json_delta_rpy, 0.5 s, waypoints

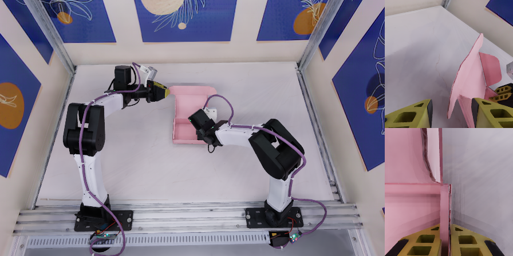R 362 -84 24, 60 -3 -80, -3 -100 2, 6. L 490 90 139, 28 -91 -29, -80 -39 46, 38. Camera -179 -11 955, 51 -1 -86, -2 -100 0

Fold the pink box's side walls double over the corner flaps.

{"right": {"position": {"x": 0.1, "y": -0.2, "z": 0.0}, "rotation": {"roll": 0.0, "pitch": 0.1, "yaw": -0.1}, "grip": 0.00}, "left": {"position": {"x": -2.2, "y": -7.1, "z": 0.8}, "rotation": {"roll": 0.8, "pitch": 0.8, "yaw": 1.5}, "grip": 0.27}}
